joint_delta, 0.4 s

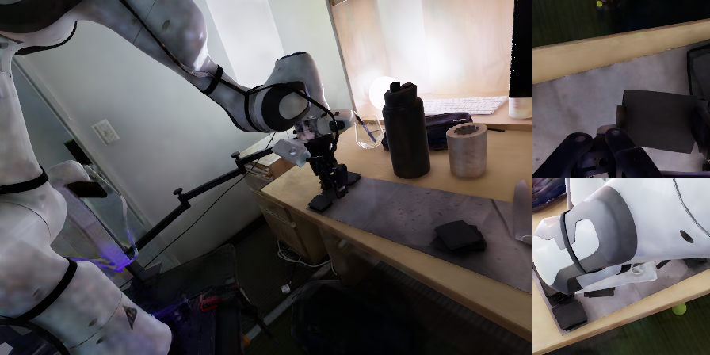R joints 11 25 9 -123 -7 147 12, 527 203 73, -2 0 -100, -20 98 0, 51. Camera 387 -373 457, -1 91 -42, 91 -17 -38

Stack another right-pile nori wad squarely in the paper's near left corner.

R535523534482445544417460
